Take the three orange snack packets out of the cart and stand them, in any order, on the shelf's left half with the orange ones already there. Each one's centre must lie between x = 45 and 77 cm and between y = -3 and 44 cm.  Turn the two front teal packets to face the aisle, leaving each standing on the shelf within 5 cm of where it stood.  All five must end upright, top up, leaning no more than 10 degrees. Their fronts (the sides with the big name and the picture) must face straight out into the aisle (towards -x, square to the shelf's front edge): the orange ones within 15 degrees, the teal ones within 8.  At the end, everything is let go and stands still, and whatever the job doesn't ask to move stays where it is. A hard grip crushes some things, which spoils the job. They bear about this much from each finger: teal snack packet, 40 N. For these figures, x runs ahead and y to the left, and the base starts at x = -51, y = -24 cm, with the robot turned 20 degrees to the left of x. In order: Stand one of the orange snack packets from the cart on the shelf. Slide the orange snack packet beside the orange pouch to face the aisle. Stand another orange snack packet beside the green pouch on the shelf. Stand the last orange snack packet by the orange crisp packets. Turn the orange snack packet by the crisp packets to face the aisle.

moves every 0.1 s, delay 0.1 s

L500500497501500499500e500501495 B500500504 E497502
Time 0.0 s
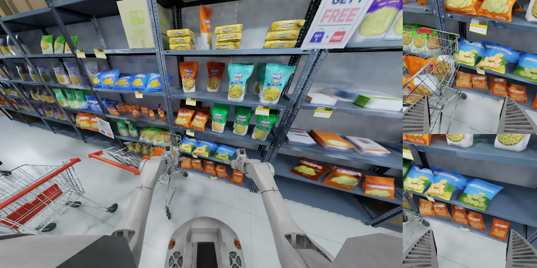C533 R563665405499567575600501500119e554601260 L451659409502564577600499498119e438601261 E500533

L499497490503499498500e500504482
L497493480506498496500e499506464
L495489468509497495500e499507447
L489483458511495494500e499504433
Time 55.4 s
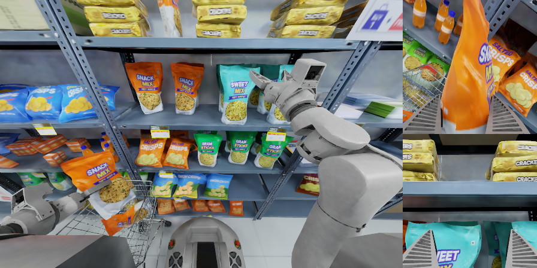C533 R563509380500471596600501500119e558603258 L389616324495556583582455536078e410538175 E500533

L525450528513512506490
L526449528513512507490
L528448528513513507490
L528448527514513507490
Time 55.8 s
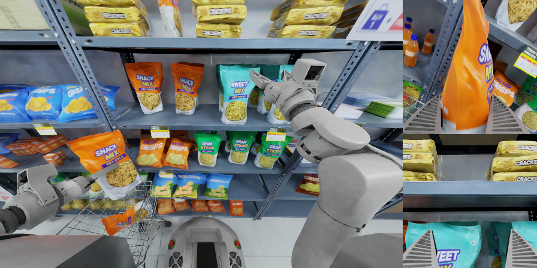C533 R563509380500471596600501500119e558603258 L399597334506542591590458513078e408538176 E500533

L529448525514513507490
L529447524515513507490
L531446523515513508490
L530446522515512508490
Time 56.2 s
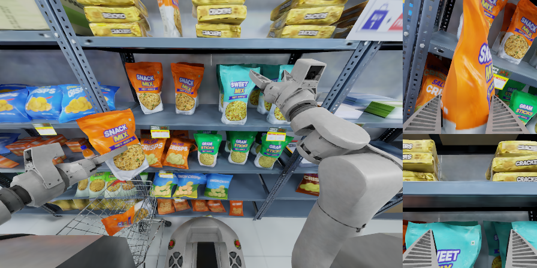C533 R563509380500471596600501500119e558603258 L411578344520526595594467490078e404540179 E500533

L531446521515513508490
L532445520516513507490
L531446519516512507490
L532446518515512508490
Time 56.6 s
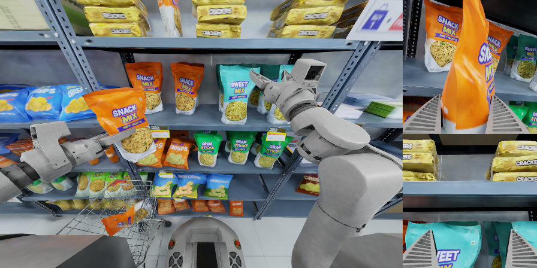C533 R563509380500471596600501500119e558603258 L423558352534510593593481468078e398544186 E500533

L533445516515512508490
L533444514515512508490
L520465508510508505490
L507485503505503502490
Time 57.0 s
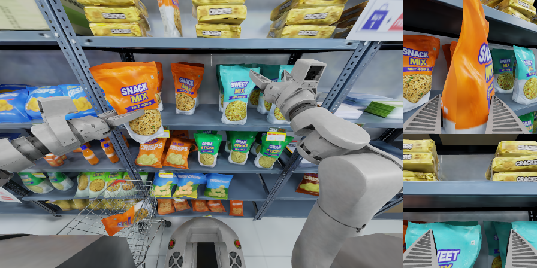C533 R563509380500471596600501500119e558603258 L435539358548498588588497452077e391546196 E500533

L500496501
L500497500
L500497500
L500497500
